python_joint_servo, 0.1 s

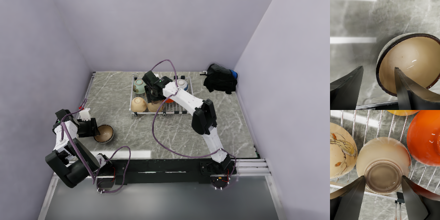R joints 45 131 123 -56 14 26, 390 46 121, 48 14 -86, 27 -96 -1, 60. L joints 39 71 41 -45 22 33, 192 406 58, 42 -14 -90, 3 -99 16, 53. Camera -123 9 855, 51 -2 -86, -2 -100 2
right.servo_j([0.778, 2.278, 2.155, -0.978, 0.241, 0.447])
right.gripper.move(0.060)
left.servo_j([0.683, 1.244, 0.709, -0.779, 0.379, 0.571])
left.gripper.move(0.053)

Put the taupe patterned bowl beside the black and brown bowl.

right.servo_j([0.778, 2.293, 2.168, -0.990, 0.240, 0.448])
right.gripper.move(0.045)
left.servo_j([0.697, 1.216, 0.928, -1.020, 0.394, 0.570])
left.gripper.move(0.054)
